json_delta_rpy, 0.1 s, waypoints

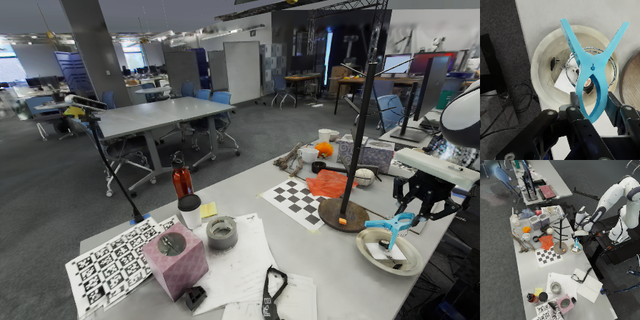R 466 -97 141, 13 23 -96, 96 -28 6, 33. Camera 428 477 542, 71 -54 -45, -63 -77 -7

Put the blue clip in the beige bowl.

{"arm": {"position": {"x": -3.0, "y": -5.7, "z": -65.0}, "rotation": {"roll": 6.0, "pitch": 1.6, "yaw": -2.5}, "grip": 0.00}}
